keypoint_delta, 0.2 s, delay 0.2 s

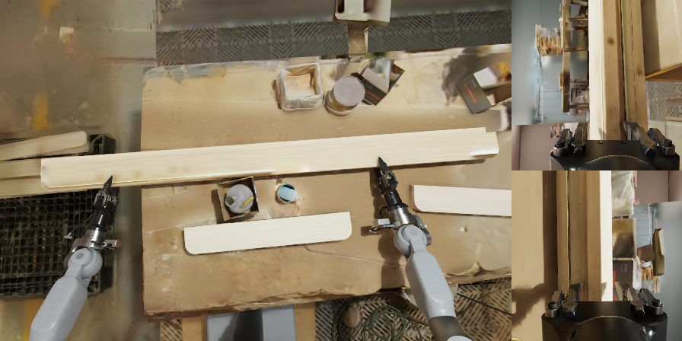R 456 1018 180, -19 26 95, -2 -97 26, 48. L -530 1019 110, 13 25 96, 1 97 -26, 47. Camera 1088, 0 99 14, 100 0 0

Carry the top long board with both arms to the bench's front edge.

R500501499499455513501547488 L500500500499455511501547487
